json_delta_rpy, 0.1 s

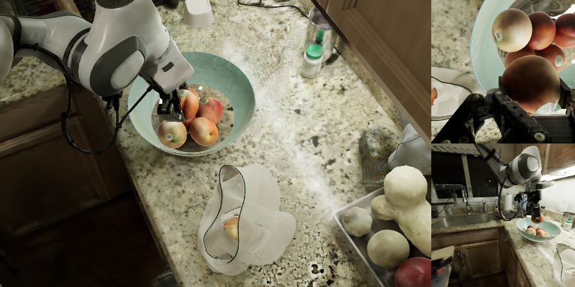R 635 -18 177, 22 -11 -97, 75 65 10, 58. Camera 257 -536 1067, 35 39 -85, 74 -67 0

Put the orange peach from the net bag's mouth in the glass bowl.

{"arm": {"position": {"x": 0.7, "y": 21.0, "z": -6.5}, "rotation": {"roll": -0.8, "pitch": 1.1, "yaw": 1.5}, "grip": 0.65}}
